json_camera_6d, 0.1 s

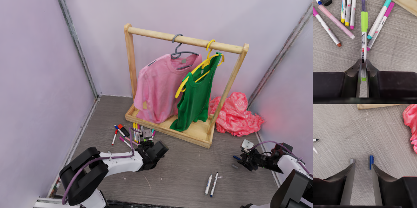R 440 285 817, -52 1 85, 58 -72 37, 32. L -53 262 863, -16 -14 98, 98 -14 14, 9. Camera 864, 1 -69 -73
{"right": {"position": [0.440, 0.285, 0.817], "rotation": [-0.620, -0.691, -0.371, 0.583, -0.723, 0.371], "gripper": 0.032}, "left": {"position": [-0.053, 0.262, 0.863], "rotation": [-0.120, -0.980, -0.158, 0.980, -0.142, 0.141], "gripper": 0.009}}

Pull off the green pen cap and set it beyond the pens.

{"right": {"position": [0.400, 0.272, 0.825], "rotation": [-0.639, -0.633, -0.438, 0.443, -0.768, 0.463], "gripper": 0.032}, "left": {"position": [-0.017, 0.255, 0.831], "rotation": [0.051, -0.986, -0.159, 0.999, 0.048, 0.025], "gripper": 0.000}}
